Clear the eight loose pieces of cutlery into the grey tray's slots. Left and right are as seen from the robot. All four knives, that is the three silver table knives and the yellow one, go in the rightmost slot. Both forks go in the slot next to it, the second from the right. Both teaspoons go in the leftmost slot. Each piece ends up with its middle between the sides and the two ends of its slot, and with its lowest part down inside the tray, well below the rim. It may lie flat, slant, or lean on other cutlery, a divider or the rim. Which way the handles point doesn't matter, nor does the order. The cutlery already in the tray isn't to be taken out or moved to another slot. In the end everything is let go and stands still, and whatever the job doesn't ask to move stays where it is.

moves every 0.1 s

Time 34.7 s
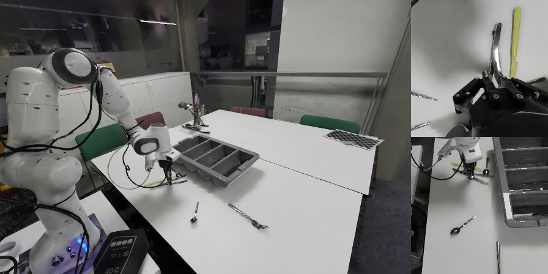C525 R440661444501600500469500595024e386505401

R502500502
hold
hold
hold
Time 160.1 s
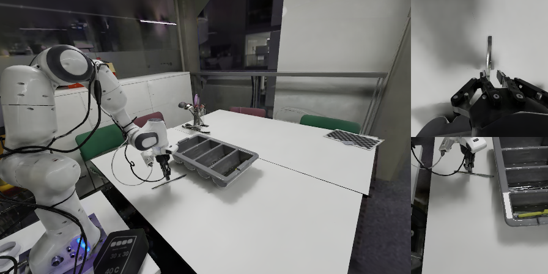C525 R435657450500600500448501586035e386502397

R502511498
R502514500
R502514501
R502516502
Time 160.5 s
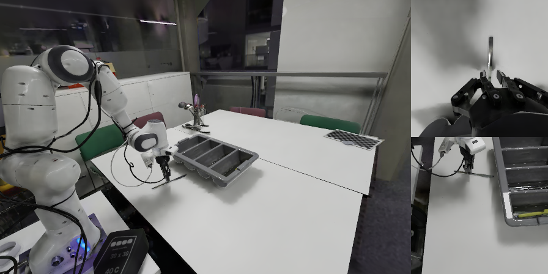C525 R435658449501600499449501586034e387503398

R502517503
R502515503
R503516503
R503516504
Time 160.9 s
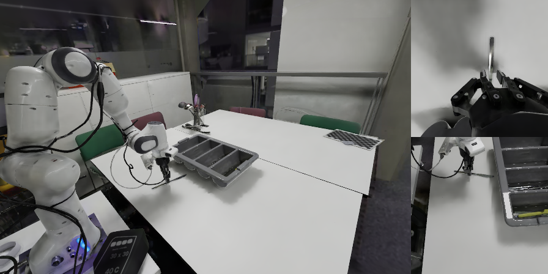C525 R434661448501600499450501586034e387504399

R503515504
R503513505
R504511505
R504509506
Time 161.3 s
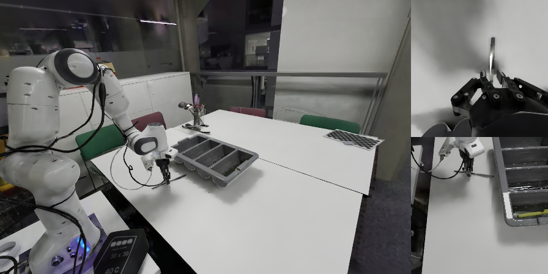C525 R434662448501600499450501586034e388505400

R504508506
R504508506
R504507506
R503506504
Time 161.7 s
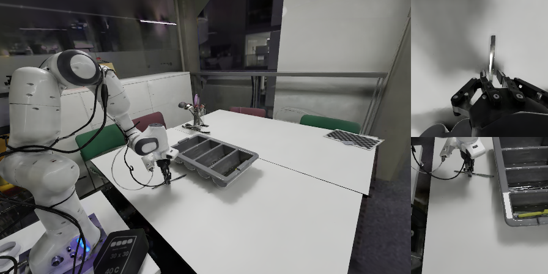C525 R435663449500600500448500586034e389506401

R502504503
R500501501
R499499500
R499499499
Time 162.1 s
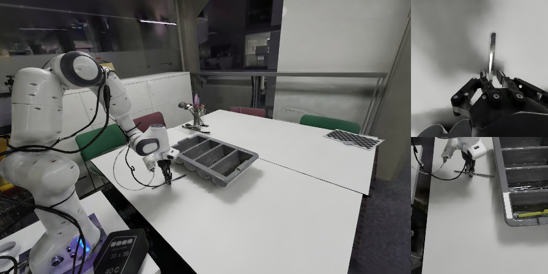C525 R435664449500600500448500585034e389507402

hold
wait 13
R499499499500500500465
R499499499500500500465
R499499499500500500469
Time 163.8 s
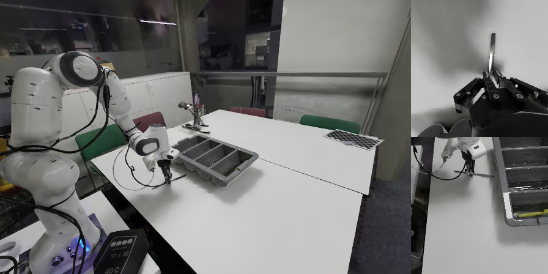C525 R435664449500600500448500585015e389507402

R499500499500500500479
R500500500500500500489
R500500500500500500490
R500500500500500500490
R500500500500500500490
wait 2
R499491493
R497482485
R500464469
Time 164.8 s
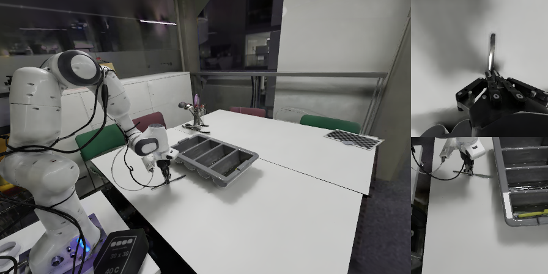C525 R435663447500600500448500586009e388505399

R504448456
R513431451
R517419450
R528412466
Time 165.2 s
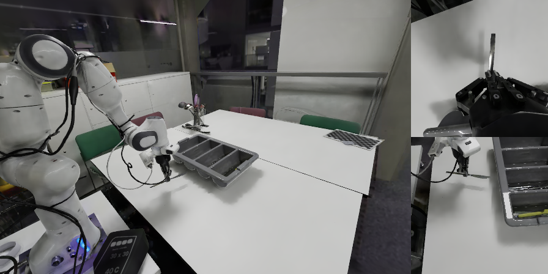C525 R440650436502600499447502585009e385497385

R537411481501502502490
R548417502
R559425518
R569438533
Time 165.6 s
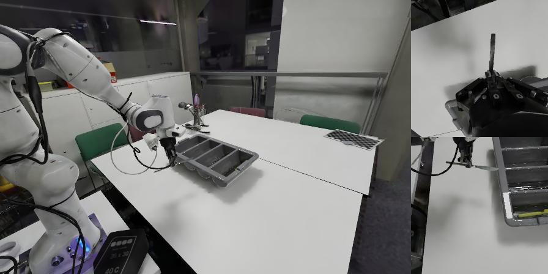C525 R453622434500600504449497586009e382492365

R576449541496499499490
R582463548497497499490
R587474553498495497490
R593487553499492496490
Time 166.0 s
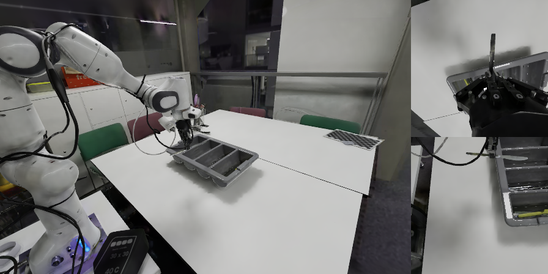C525 R473608447503600508447495585009e386494374

R596496551499491494490
R599510543500489494490
R601520537501488493490
R596538523501488493490
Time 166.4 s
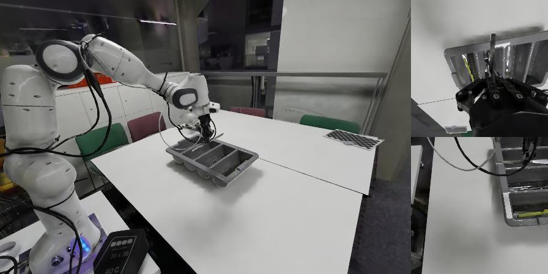C525 R499608456509599512440496580009e397503390

R593552513502488492490
R580567502503489491490
R569576495503490492490
R551577494502491493490
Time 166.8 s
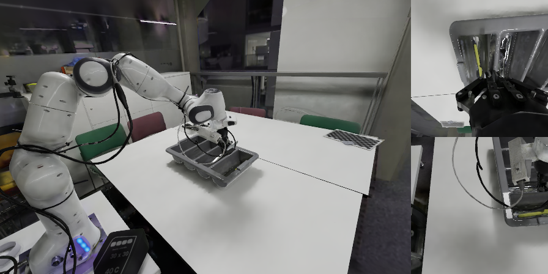C525 R518623454514598516433498574009e409514399

R538572496502493494490
R527560502501495496490
R519549506501496497490
R515537509501497498490
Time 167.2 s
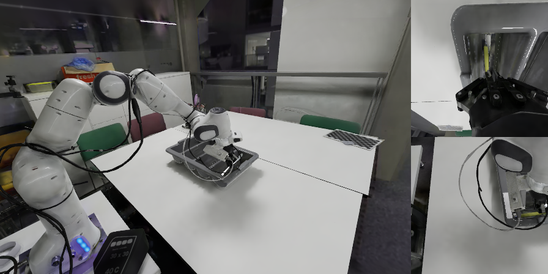C525 R525644450517597517430500571009e418524402

R513529510501497498490
R512522509
R511519508
R510514508
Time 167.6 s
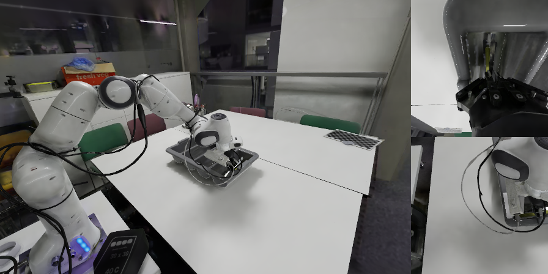C525 R525650450517597517430500571009e421528403

R509510508
R509507508
R509505508
R509504508
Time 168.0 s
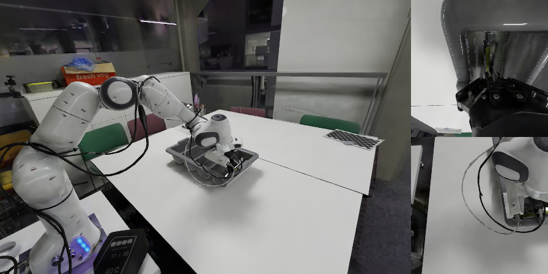C525 R526651451518597518429500571009e421529403

R508505507
R507505506
R505505504
R503503502
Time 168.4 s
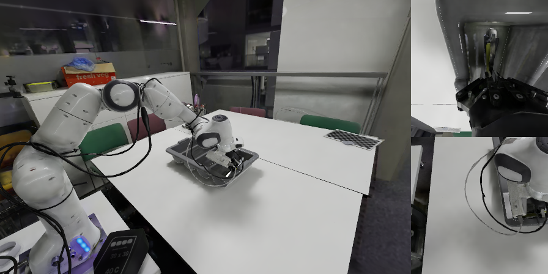C525 R527652453518597518428500570009e422530404

R502501500
hold
R500500497
R500500497
R500500497
R500500497
R500500497
R500500497
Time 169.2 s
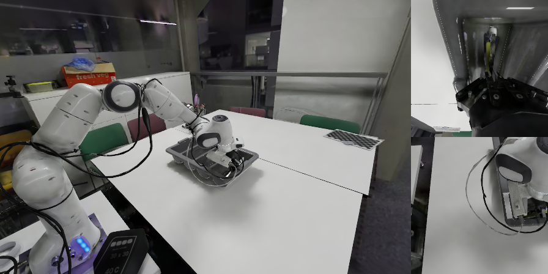C525 R528652453518597519428500570009e422531404

R500500497500500500514
R499500498500500501508
R499500498500500501508
hold
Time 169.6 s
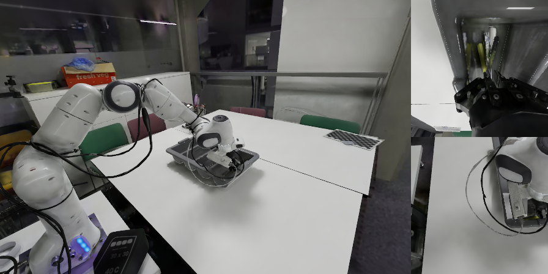C525 R528652452518597519428500570017e423531404

R498500500
R497500500
R497500500
R497500500
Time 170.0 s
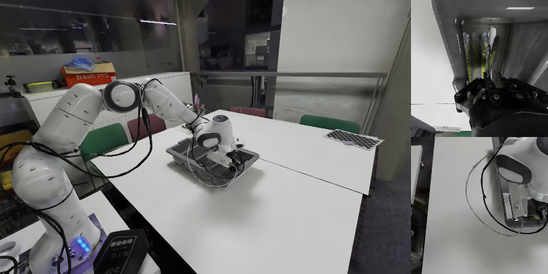C525 R528652452518597519428500570017e423531404

R497500500
R497500500
R497500500
R497500500
R497500500
R497489500
R498478500
R497455499498500502500
R495434498497500503500
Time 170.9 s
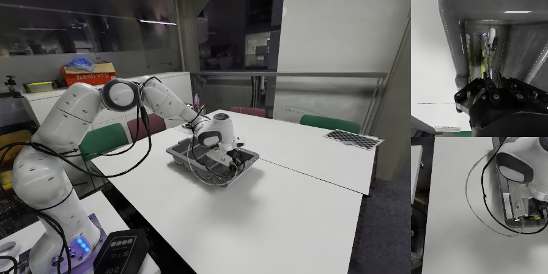C525 R528650452517597519428499570017e422530403

R491421495491500507500
R488416494487501511500
R486425492485502511500
R487436491485503510500
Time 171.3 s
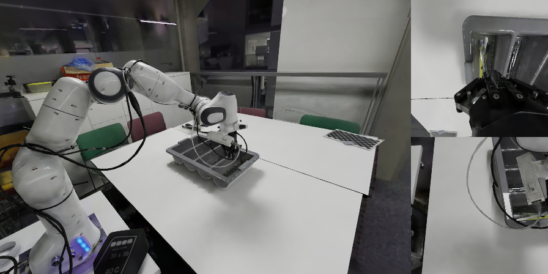C525 R525628449506599512426497567017e418521399

R490454491487504507500
R492466492490504504500
R496480495492504501500
R498488498494503499500
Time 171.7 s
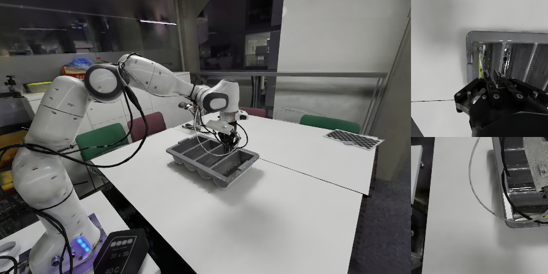C525 R522617446498600504427496568017e417520398

R499493500495503498500
R499494501496503498500
R500494501496503498500
R500494501496503498500
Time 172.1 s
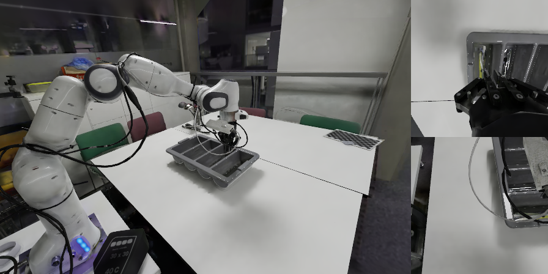C525 R522616446499600502427497568017e416519399

R500494502497503498500
R500495502498502499500
R500497501
hold
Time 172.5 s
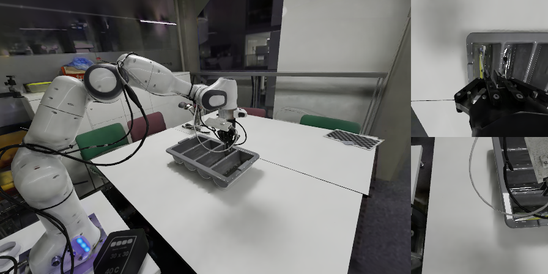C525 R522615447500600500428500570017e415519400

hold
hold
hold
R500501501500500500540
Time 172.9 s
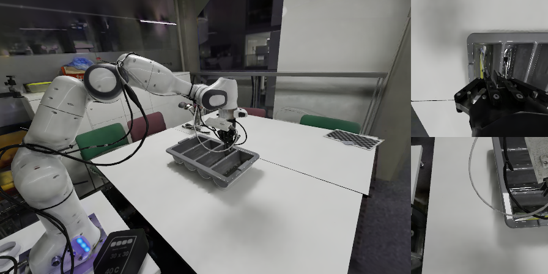C525 R522615446500600500429500570019e415519399

R500500501500500500540
R500500501500500500540
R500500501500500500540
R500500501500500500540
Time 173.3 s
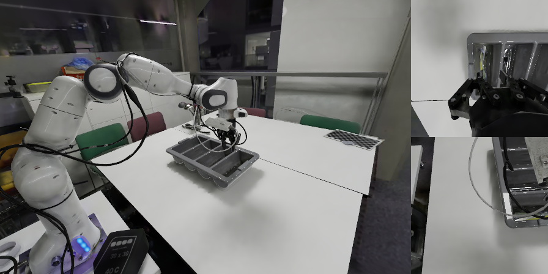C525 R522615446500600500429500570054e415519399

R500500501500500500537
R500500501500500500528
R500500501500500500519
R500500501500500500509
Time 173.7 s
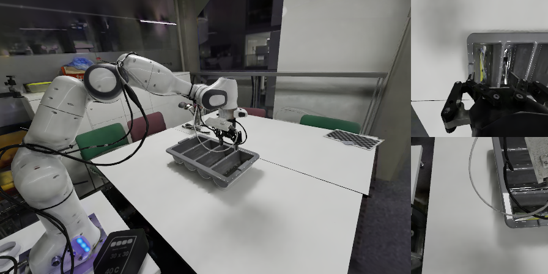C525 R522615446500600500429500570087e415519399

hold
hold
hold
hold
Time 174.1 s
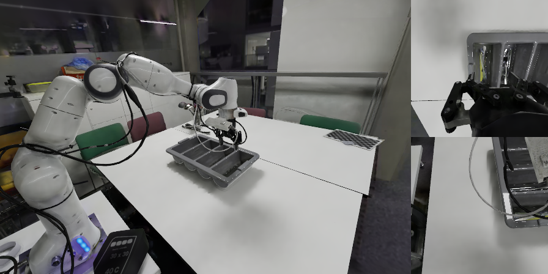C525 R522615447500600500429500570087e415519399

hold
hold
hold
hold
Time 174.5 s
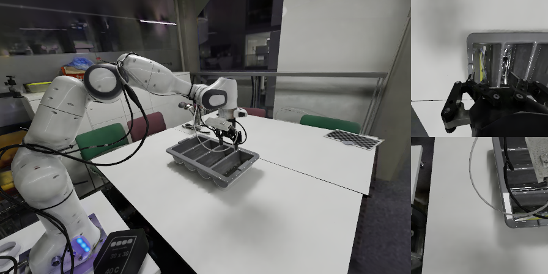C525 R522615447500600500429500570087e415519400

hold
hold
hold
hold
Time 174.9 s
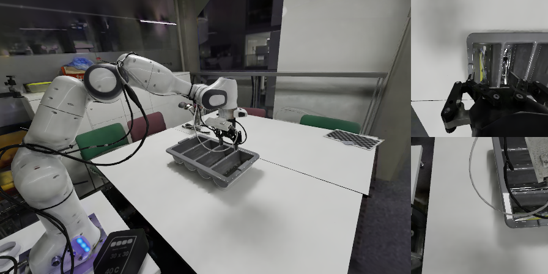C525 R522615447500600500429500570087e415519400

done
